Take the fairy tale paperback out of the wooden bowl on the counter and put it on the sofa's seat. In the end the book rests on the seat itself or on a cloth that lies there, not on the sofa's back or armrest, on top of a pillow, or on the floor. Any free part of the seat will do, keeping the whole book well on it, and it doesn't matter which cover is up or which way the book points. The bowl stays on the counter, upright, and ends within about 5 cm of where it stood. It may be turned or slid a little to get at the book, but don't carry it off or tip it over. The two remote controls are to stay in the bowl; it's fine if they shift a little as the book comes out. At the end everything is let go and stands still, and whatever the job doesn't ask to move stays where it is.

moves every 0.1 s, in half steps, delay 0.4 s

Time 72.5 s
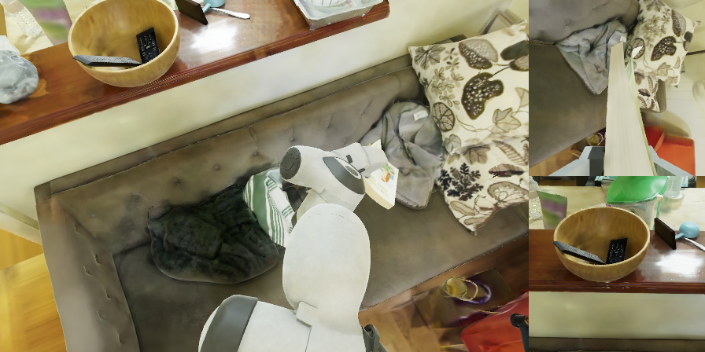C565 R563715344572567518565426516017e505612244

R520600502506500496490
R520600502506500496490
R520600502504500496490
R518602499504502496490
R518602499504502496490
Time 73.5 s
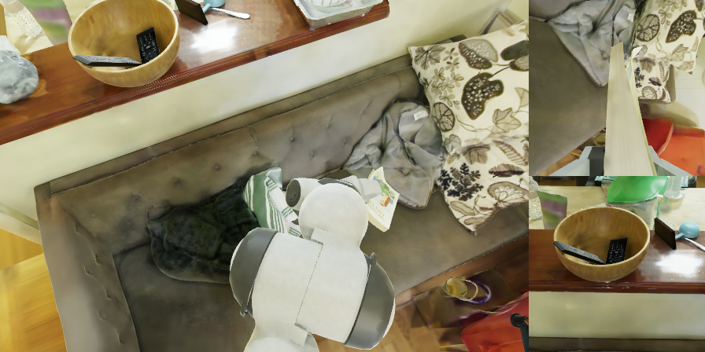C565 R570750340577562514561422511017e512625267

R520604498504502494490
R520604498504502494490
R520604498504502494490
R520606496504502494490
R518606497504502494490
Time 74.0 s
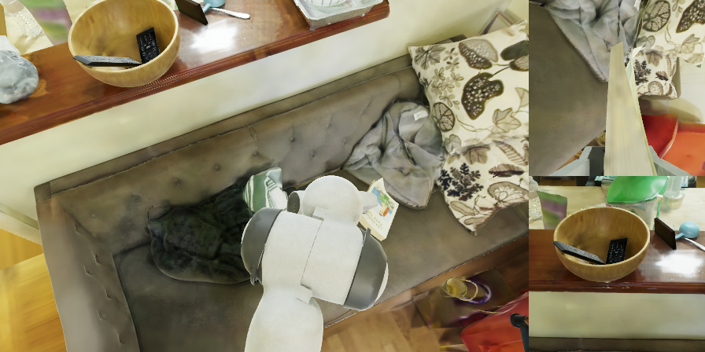C565 R574767338580559512559420508017e514636279

R518608497504502494490
R516610497504502494490
R516608497506502494490
R514610497506502496490
R512612497506502496490
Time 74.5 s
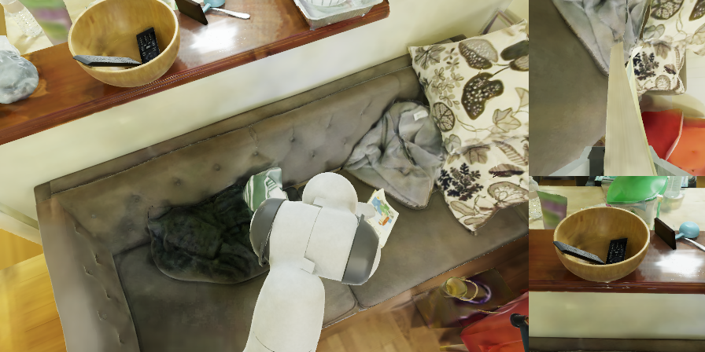C565 R578785336582556509556417506017e517650288

R512612497506502496490
R510612499506500494490
R508614499504500494490
R506614500504500494490
R502614500506502496490
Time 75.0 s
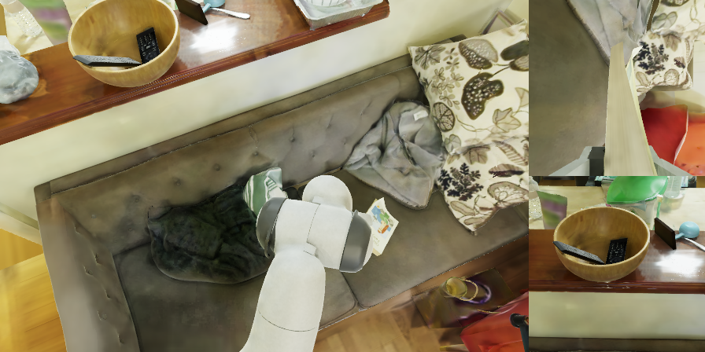C565 R581802334584553507553415504017e519666294

R500608500506502496490
R500596500506502496490
R500582500504502496490
R498562502504504498490
R496552500504504500490
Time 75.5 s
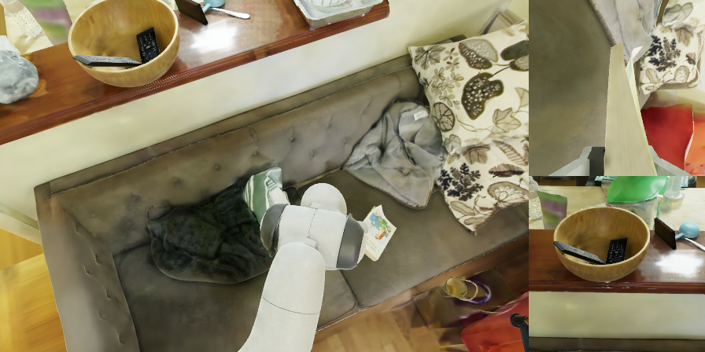C565 R583820333586550507550413504017e521682297

R496544500504504500490
R496538496504506500490
R494536494504506500490
R494534494504506500490
R493534491504506500490
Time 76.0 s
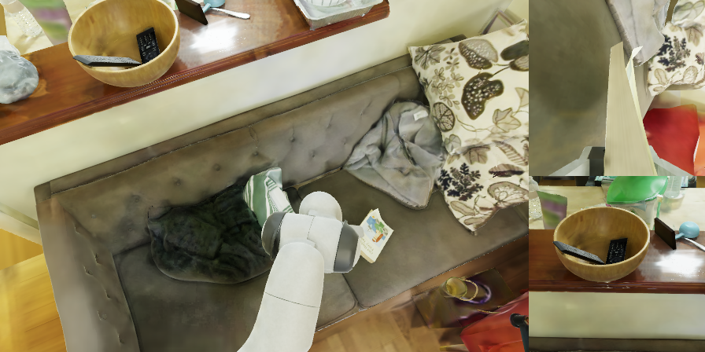C565 R583830334587548508548412503017e521694298

R493534491502506500490
R493530491
R493524491
R493518491
R493514491
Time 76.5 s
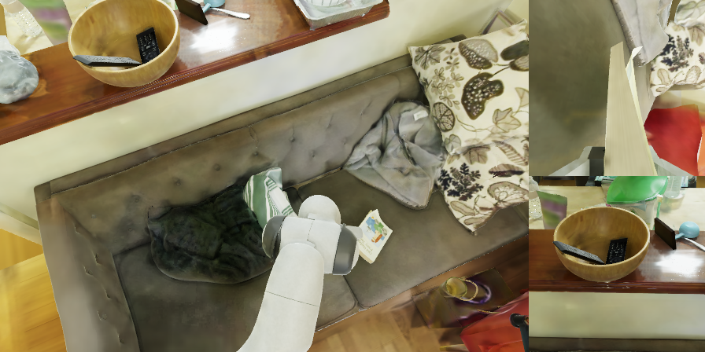C565 R584834334588547508547412503017e522699297

R493510491
R495510492
R496506494
R498504496
R498502496
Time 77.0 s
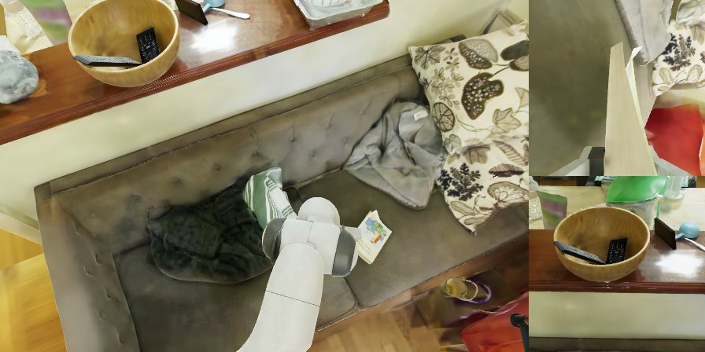C565 R583837334588547507547412501017e522701297

hold
hold
hold
R498508498500498504514
R498516500499498508500
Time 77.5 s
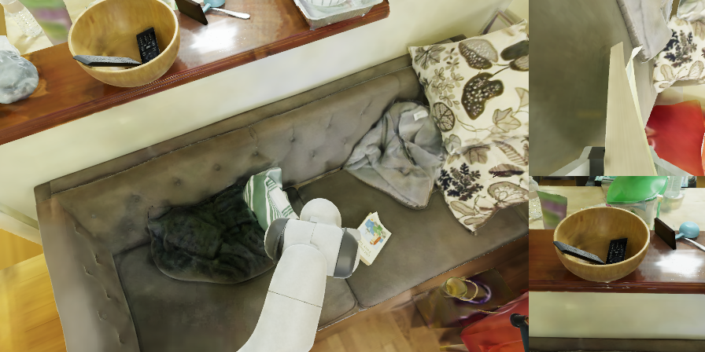C565 R583837333588547506547412500017e523702296

R498526500499498516506
R498534502498498524493
R498538504500498532500
R498540504499498540508
R500536506499498540518
R500534506499496540515
R490526505500496532522
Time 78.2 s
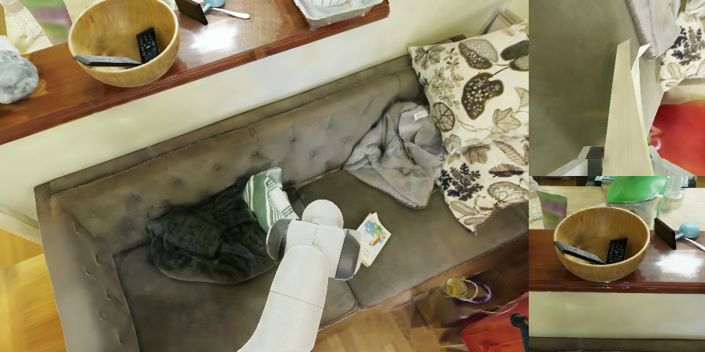C565 R582841333584554505554416501021e526702295

R479520506500496526516
R460510505501494518522
R440504503501494512511
R422478500501494508510
R412452495500496506500
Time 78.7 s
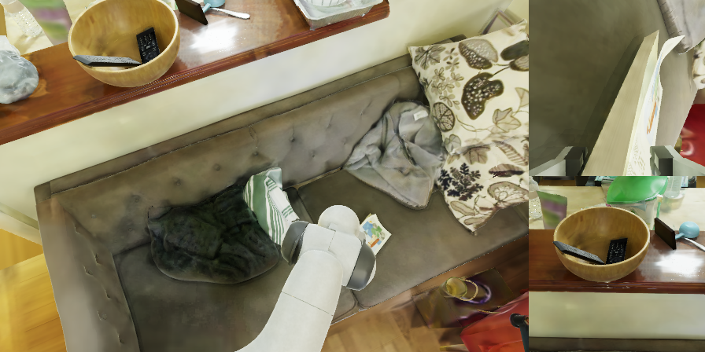C565 R582845332571570503570428501056e532702292

R422418492
R435390491
R451372486
R461362481
R468360475
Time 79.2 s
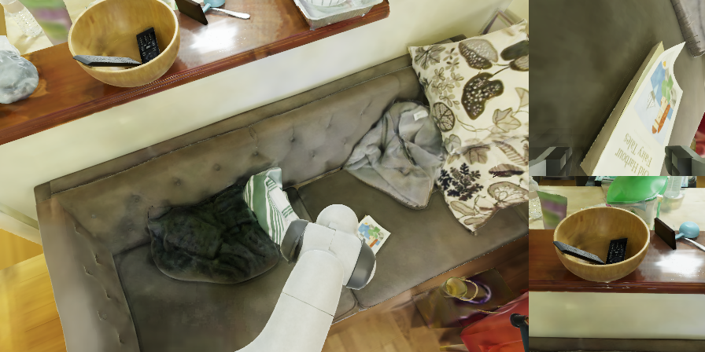C565 R572845333567574504574432503067e531698293

R470362474
R468364473
R466366473
R472398474
R476432474
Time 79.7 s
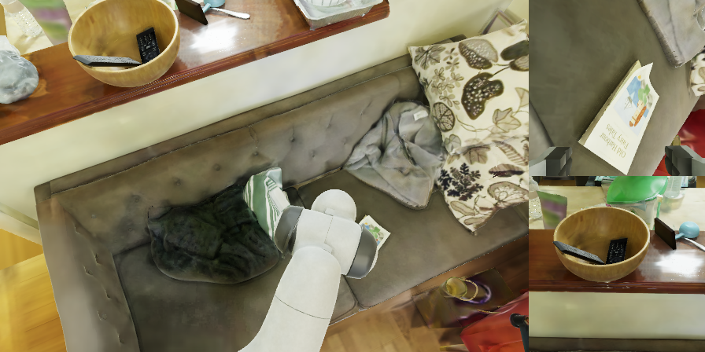C565 R566825335567574506574432503067e527680295

R482462475
R486480477
R489488481
R489490485
R493488491
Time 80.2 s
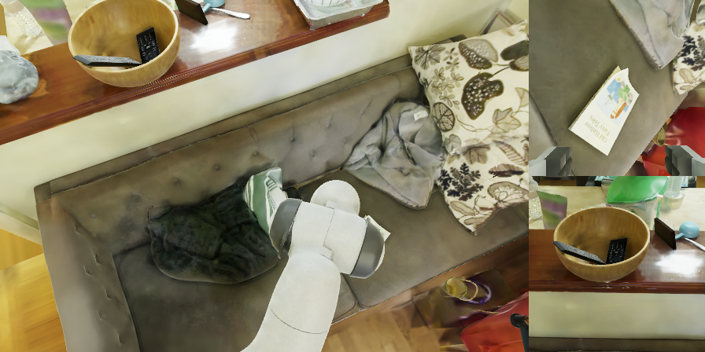C565 R564810334567574506574433502067e525665292

R494488496
R498490500
R500496500
hold
R502504498
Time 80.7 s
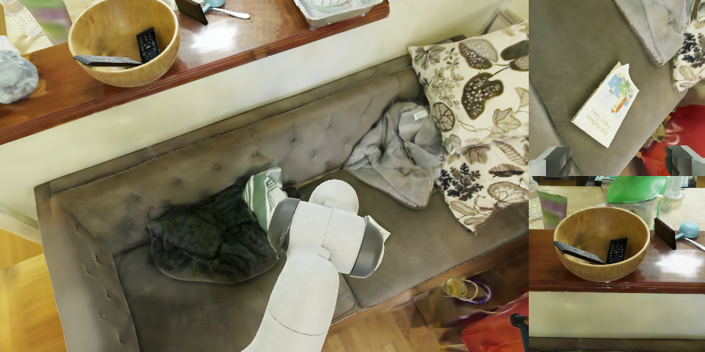C565 R562809332567574504574432503067e524663292

R502506500
R500506502
R500506502
R500506502
R500506502
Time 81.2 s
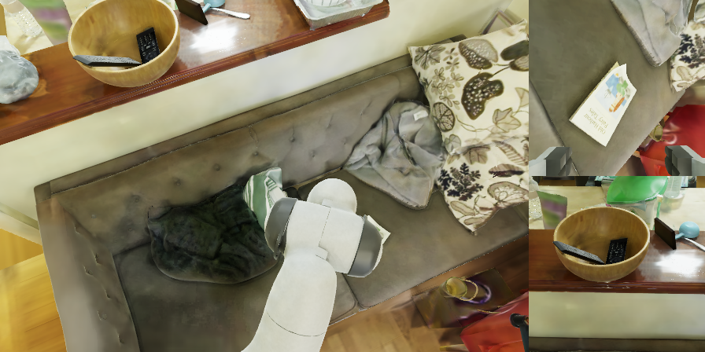C565 R562808331568573504573432503067e523662292

R500506502
R500506502
R500506502
R500504502
R500504502
R502504502
R502504502
R502502502
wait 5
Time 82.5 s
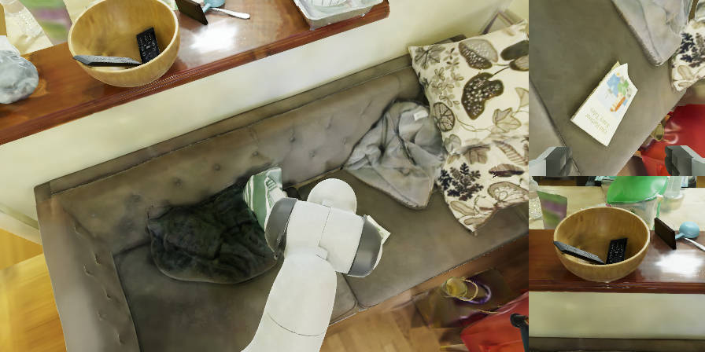C565 R562808331567574504574432503067e523662292

hold
hold
hold
hold
hold
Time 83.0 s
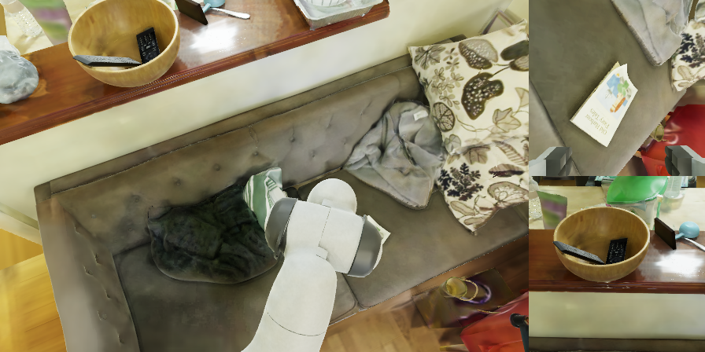C565 R562808332567574504574432502067e523662292

done
